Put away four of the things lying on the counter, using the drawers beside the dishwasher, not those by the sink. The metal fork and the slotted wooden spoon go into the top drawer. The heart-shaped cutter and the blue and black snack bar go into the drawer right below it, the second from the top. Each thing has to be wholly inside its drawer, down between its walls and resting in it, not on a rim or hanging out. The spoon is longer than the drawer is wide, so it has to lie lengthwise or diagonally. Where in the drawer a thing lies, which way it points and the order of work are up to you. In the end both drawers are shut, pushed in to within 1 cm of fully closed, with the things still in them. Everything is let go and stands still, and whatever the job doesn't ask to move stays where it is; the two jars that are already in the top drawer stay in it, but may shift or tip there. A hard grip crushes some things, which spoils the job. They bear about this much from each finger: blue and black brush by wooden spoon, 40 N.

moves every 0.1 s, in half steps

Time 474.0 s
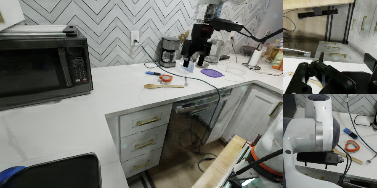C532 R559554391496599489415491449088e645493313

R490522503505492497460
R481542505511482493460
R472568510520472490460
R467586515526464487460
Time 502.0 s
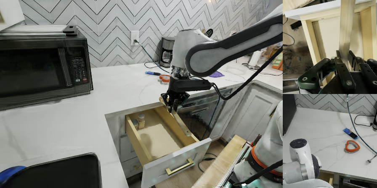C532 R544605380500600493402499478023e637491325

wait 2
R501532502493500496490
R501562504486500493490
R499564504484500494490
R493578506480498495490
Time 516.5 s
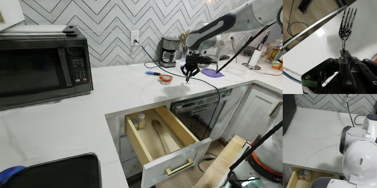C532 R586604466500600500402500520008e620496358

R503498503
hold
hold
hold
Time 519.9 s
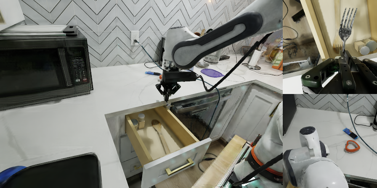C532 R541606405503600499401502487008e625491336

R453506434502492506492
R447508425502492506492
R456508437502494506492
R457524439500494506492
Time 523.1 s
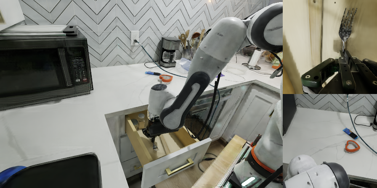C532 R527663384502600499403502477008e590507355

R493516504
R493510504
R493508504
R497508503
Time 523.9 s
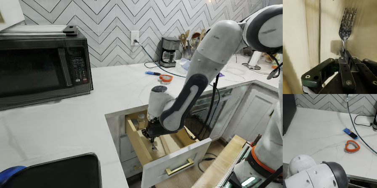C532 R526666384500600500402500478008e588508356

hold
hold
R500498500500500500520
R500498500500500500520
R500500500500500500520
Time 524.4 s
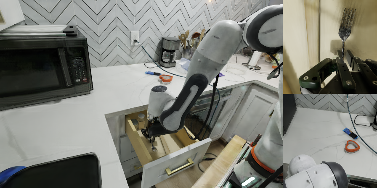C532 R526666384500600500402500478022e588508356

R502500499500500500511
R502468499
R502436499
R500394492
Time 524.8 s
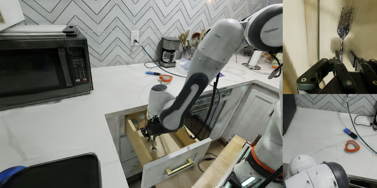C532 R525664385499600500402500478029e589508355

R501360481
R501336467
R505328455
R513338432500494494475
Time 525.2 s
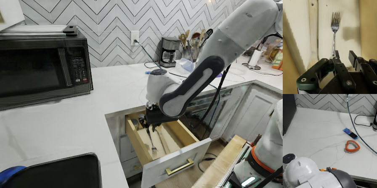C532 R522645384500600502403500477029e600499348

R519354414505486486475
R525392398509476481479
R525426394516468475488
R525460423513474480500
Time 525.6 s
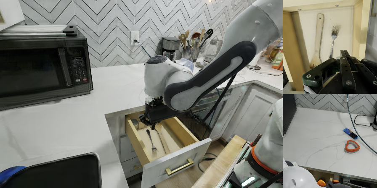C532 R522625369508599508407510465003e612493337

R524480427513472478500
R525492431514470476500
R525494423518464473500
R520492412521462472496
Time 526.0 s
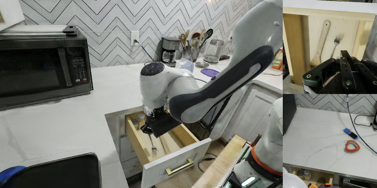C532 R525624359516597519416524452003e613493333

R517494409521460470514
R515496407521460470500
R513500410520460468500
R512502412520460468491
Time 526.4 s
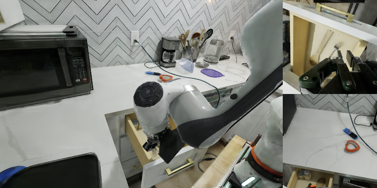C532 R527623345523591535432541439016e610494330

R510502413520462468486
R510502413520462468489
R508510415519460470500
R507518417519458470500
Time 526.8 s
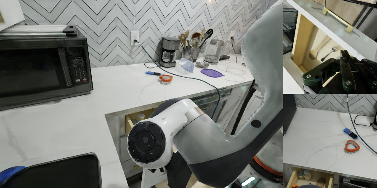C532 R529624332526583550452556433003e603496328

R506538430519456476500
R507556440516454483496
R506578461512456493514
R506590478508458500500
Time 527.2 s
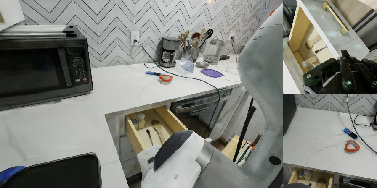C532 R528631324516576563471565429007e595500326

R508582490503466503500
R511586495502466506492
R510588497500464508486
R510580497500468508489
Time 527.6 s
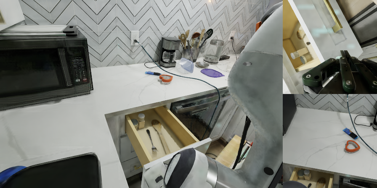C532 R527644323500575566482565426004e590503326

R512586499500468508500
R511590501500466508500
R511570501501474504500
R509554510501482502496
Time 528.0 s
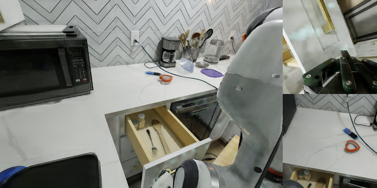C532 R527656324486574566490565425003e584506326

R501538518500486500514
R493522527500490500500
R493514535
R493506537498498499491
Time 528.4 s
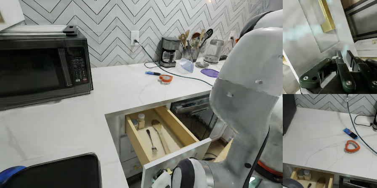C532 R526659327481573565493565425018e582508326

R492504539498500499486
R487500553499500498490
R484500564
R473496586
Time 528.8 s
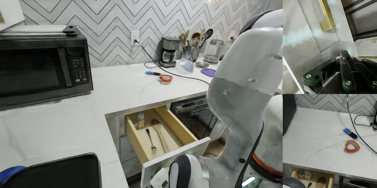C532 R524660330480574564493564423004e582508328

R466496606
R462494620
R457494627503502495496
R458494629504500493514
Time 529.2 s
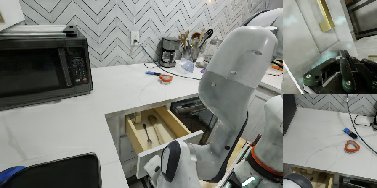C532 R518660342479575563492563423003e581509332

R469494601504500493500
R471494599504500493500
R467494602505500495490
R462494607505500495486
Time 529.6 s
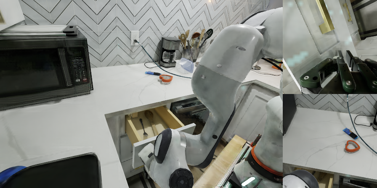C532 R514660352480575564492563423015e581509336

R468496591505500495489
R463500593502498493500
R460500600502498493500
R455500611502498493500
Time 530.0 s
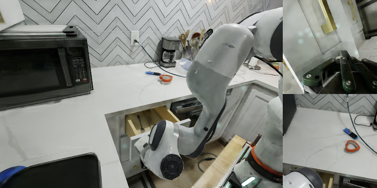C532 R509660364480574564492564423003e580510341

R462500597502498493500
R459500602503500495496
R458502605505500495514
R455502609503498495500
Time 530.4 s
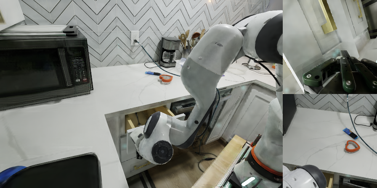C532 R504660374481575564492563423007e579512345

R463502595503498495500
R462496605505498495492
R461494610505500495486
R462494605505498495489
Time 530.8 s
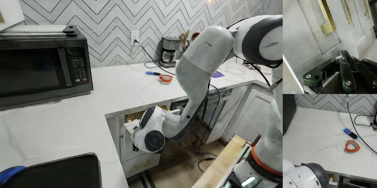C532 R499660386481574564492564423004e578515349

R465500592503498495500
R467500585503498495500
R471500576
R476502566
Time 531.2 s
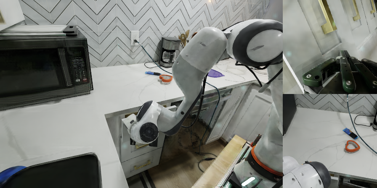C532 R496660394481574564492564424003e577517352

R479502560
R483502552
R485502545
R487502543
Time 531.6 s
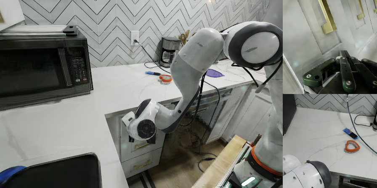C532 R494660398481574565492564424003e576518354

R487502543
R487502545
R487502543
R489502538
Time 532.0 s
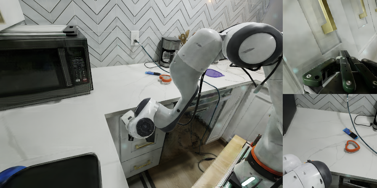C532 R493660400481574565492564424003e576519355

R490502534
R494502531
R493502529
R495502526
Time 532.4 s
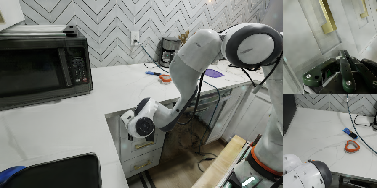C532 R492660401481574565493564424003e575519355

R494500524
R497502519
R500502515
R501500510
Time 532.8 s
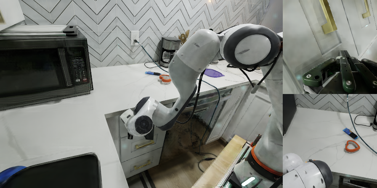C532 R492660403481574564494564424003e575520356

R501498510
R501498510
R501498510
R501498510
R501498510
R501498510
R501498510
R501498510
R501498510
R514502484
R530504457501500498496
R533506452501500496514
R547528452501498487526
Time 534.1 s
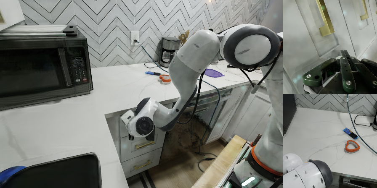C532 R493662401482575564496564423007e575520356

R559546457501496479526
R568562461501496473516
R569576473501494467507
R568580482501494465500
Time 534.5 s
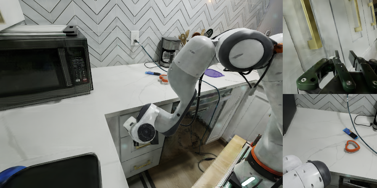C532 R501671400489576564506565424029e573523357

R565582489498494463500
R547560490499498471500
R544560494499498471500
R545564496498498469500
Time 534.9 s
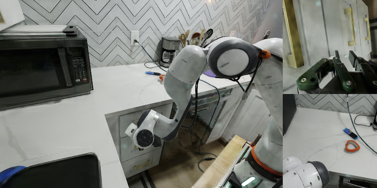C532 R508681401498577564519563424028e569530359

R549574499498496468500
R542560495497498474500
R535566499498498476500
R532568502498500478500
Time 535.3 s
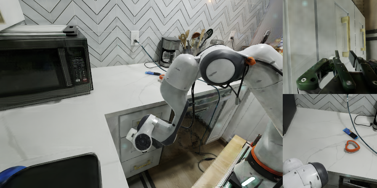C532 R514691404505577563529559425028e566537362

R528568503499500480500
R525566502499502482500
R518558499499502488500
R509546495498504492500
